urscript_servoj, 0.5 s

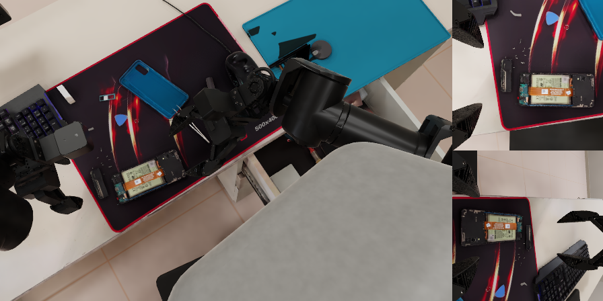R joints -19 -27 41 -101 0 27 57, 376 49 77, 1 79 -62, 100 -1 0, 86. L joints -46 60 -64 -112 -9 46 -71, 409 265 86, -1 -14 -99, -100 2 0, 81. Camera 150 37 873, 23 -11 -97, -41 -91 0
servoj([-0.3376, -0.4779, 0.7198, -1.7639, 0.0022, 0.4703, 0.9884]) # right
rq_move(17) # right
servoj([-0.7962, 1.0497, -1.1126, -1.9540, -0.1613, 0.8111, -1.2449]) # left
rq_move(33) # left

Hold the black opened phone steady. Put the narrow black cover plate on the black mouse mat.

servoj([-0.3336, -0.4857, 0.7126, -1.7775, -0.0036, 0.4712, 0.9923]) # right
servoj([-0.7999, 1.0557, -1.1083, -1.9597, -0.1600, 0.8092, -1.2505]) # left
rq_move(32) # left
